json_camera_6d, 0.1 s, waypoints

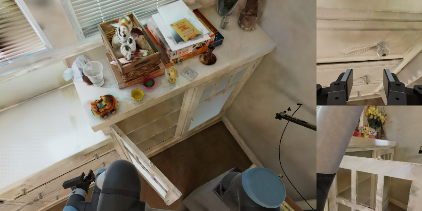R -391 375 1109, -10 -30 95, 94 -35 -2, 38. Camera 1256, 1 -46 -89
{"arm": {"position": [-0.391, 0.375, 1.109], "rotation": [-0.338, -0.886, -0.318, 0.936, -0.350, -0.018], "gripper": 0.038}}

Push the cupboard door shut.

{"arm": {"position": [-0.243, 0.324, 1.005], "rotation": [0.115, -0.982, -0.147, 0.985, 0.132, -0.114], "gripper": 0.038}}
